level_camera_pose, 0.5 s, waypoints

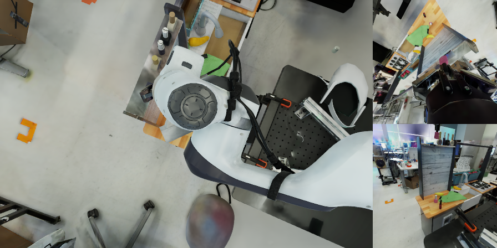R -63 699 146, -21 93 29, -90 -7 -43, 16. Camera 1259, 0 100 5, 100 0 0
R484675286479593529410493457016

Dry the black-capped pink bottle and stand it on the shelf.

R474680294482594529410497456000
